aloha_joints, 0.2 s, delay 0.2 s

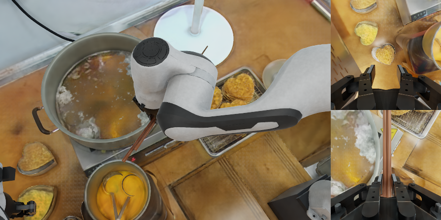R joints 17 17 25 -102 -7 117 62, 481 38 398, -1 1 -100, -88 -47 0, 15. L joints 4 -21 7 -140 3 120 -13, 421 458 422, 0 0 -100, -39 -92 0, 40. Camera 196 171 1182, 34 -20 -92, -51 -86 0
[0.065, -0.358, 0.130, -2.447, 0.055, 2.090, -0.220, 0.47, 0.304, 0.293, 0.432, -1.779, -0.120, 2.046, 1.079, 0.18]

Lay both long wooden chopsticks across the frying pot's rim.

[0.065, -0.358, 0.130, -2.447, 0.055, 2.090, -0.220, 0.47, 0.408, 0.542, 0.408, -1.443, -0.231, 1.934, 1.129, 0.00]
